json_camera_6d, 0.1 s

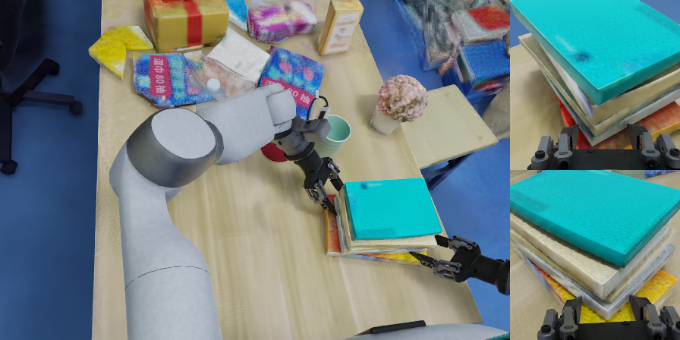R 374 172 922, -65 -20 74, 68 -59 44, 54. L 196 78 955, 55 69 47, -47 72 -51, 55. Camera 872, 14 -50 -85
{"right": {"position": [0.374, 0.172, 0.922], "rotation": [-0.345, -0.786, -0.513, 0.682, -0.585, 0.439], "gripper": 0.054}, "left": {"position": [0.196, 0.078, 0.955], "rotation": [0.688, -0.061, -0.723, -0.471, 0.721, -0.509], "gripper": 0.055}}

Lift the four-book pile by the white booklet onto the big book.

{"right": {"position": [0.366, 0.167, 0.917], "rotation": [-0.333, -0.777, -0.534, 0.670, -0.593, 0.446], "gripper": 0.090}, "left": {"position": [0.204, 0.079, 0.951], "rotation": [0.677, -0.067, -0.733, -0.474, 0.722, -0.504], "gripper": 0.054}}
